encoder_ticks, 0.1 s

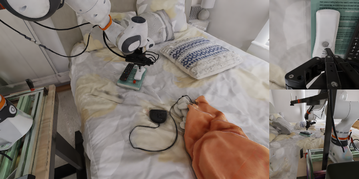R joints -3 50 22 -95 -10 154 -35, 690 233 86, 15 23 -96, -80 59 2, 0. Camera 398 -432 590, 25 66 -71, 93 -36 -1
2010,2615,2298,962,1931,3795,1650,0

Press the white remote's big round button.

2016,2615,2292,962,1927,3800,1663,0
